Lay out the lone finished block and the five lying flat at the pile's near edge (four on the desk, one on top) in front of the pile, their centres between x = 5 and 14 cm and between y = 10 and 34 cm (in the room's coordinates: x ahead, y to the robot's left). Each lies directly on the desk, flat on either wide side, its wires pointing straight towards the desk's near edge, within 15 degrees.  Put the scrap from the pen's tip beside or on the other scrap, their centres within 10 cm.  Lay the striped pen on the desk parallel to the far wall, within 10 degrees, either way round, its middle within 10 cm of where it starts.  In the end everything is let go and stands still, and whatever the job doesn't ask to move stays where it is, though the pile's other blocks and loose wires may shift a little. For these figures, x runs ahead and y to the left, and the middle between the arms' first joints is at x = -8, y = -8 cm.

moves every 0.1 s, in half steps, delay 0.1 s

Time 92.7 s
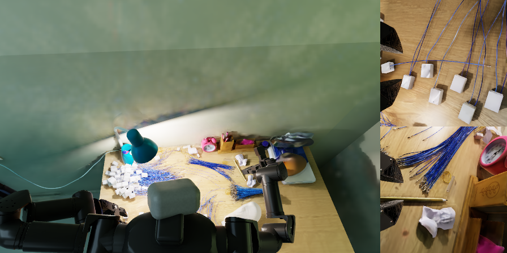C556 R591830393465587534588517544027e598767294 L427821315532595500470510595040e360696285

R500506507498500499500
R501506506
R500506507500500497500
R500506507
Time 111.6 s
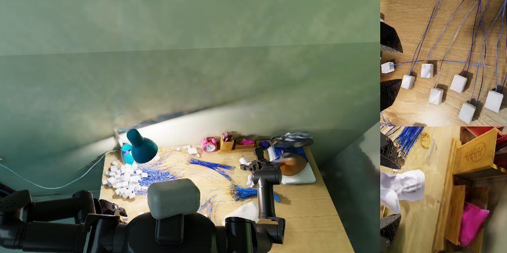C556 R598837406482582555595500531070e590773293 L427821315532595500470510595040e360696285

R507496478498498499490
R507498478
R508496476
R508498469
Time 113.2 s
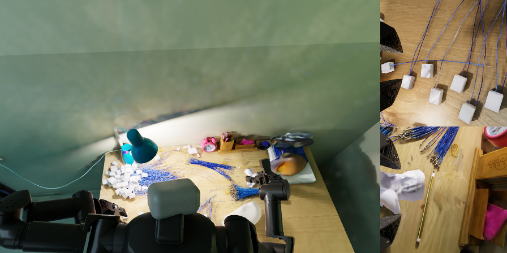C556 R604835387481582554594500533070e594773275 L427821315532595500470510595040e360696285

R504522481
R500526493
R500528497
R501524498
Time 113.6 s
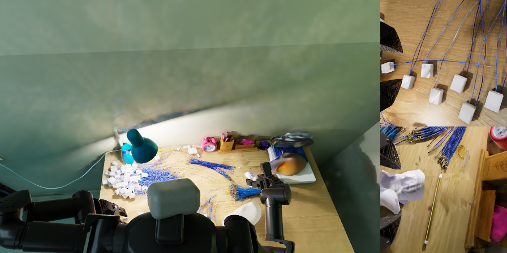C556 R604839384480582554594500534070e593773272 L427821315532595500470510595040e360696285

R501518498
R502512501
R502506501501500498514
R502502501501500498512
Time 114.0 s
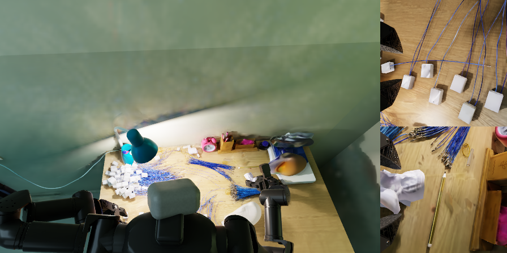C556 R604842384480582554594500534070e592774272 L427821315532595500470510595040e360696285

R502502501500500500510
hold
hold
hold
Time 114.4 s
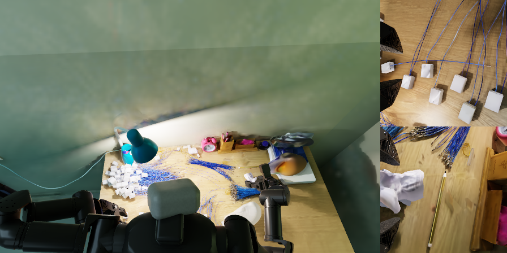C556 R604842384481582554594500534080e592774272 L427821315532595500470510595040e360696285

hold
R500488500
R500476500
R502468501
R501470498
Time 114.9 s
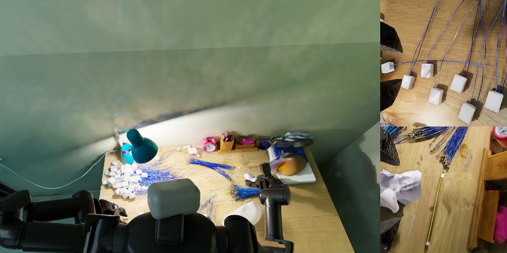C556 R604839384481582554594500533080e593773272 L427821315532595500470510595040e360696285

R501470496
R501468496
R502474497503500500500
R501476496
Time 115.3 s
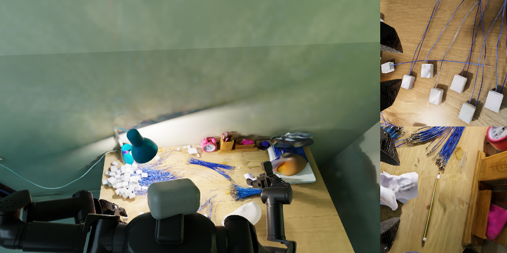C556 R605833384481581555594500534080e594772271 L427821315532595500470510595040e360696285

R500474493503500502500
R500470493505500504500
R504470491506500502500
R500472490
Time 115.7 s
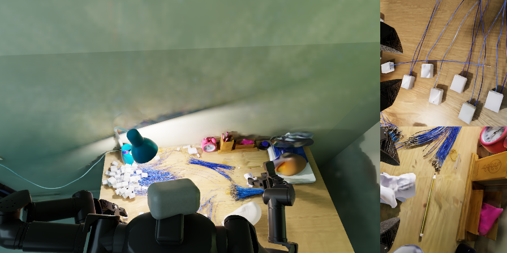C556 R605827383480579557594500533080e595772269 L427821315532595500470510595040e360696285

R500472490504500501500
R500480493
R500482493503500502500
R500476493505500504500
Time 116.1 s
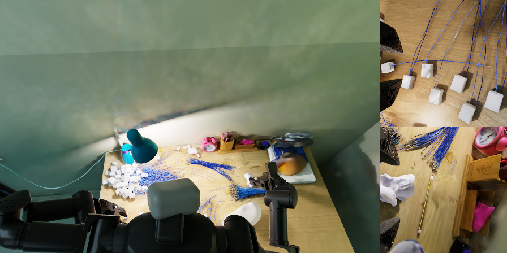C556 R605823382479578559594500534080e595771266 L427821315532595500470510595040e360696285

R503470492
R502470491504500501500
R502470491506500502500
R502472491
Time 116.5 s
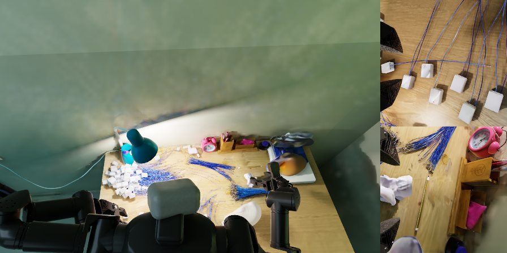C556 R606817381478575562594499533080e595771264 L427821315532595500470510595040e360696285

R500482493
R500490497
hold
hold
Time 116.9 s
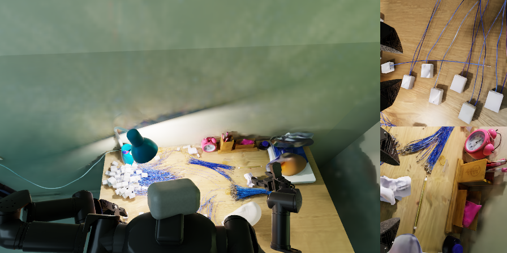C556 R606814380478575563594500533080e595771263 L427821315532595500470510595040e360696285

hold
hold
hold
hold
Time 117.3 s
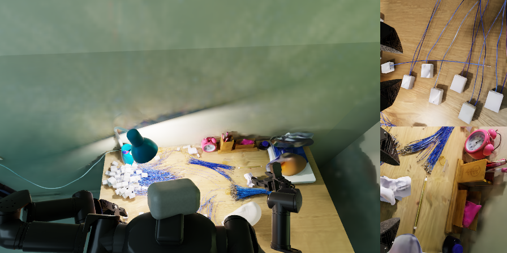C556 R606814380478575563594500533080e595771263 L427821315532595500470510595040e360696285

hold
hold
hold
hold
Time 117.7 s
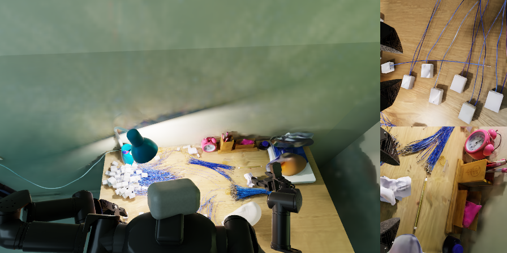C556 R606814380478575563594500533080e595771263 L427821315532595500470510595040e360696285

hold
hold
hold
hold
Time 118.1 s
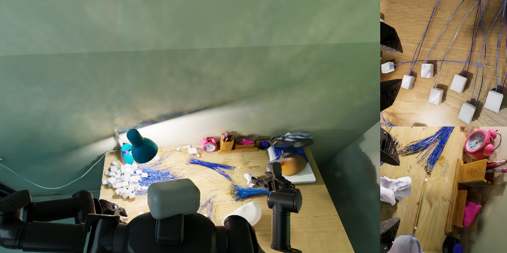C556 R606814380478575563594500533080e595771263 L427821315532595500470510595040e360696285

done
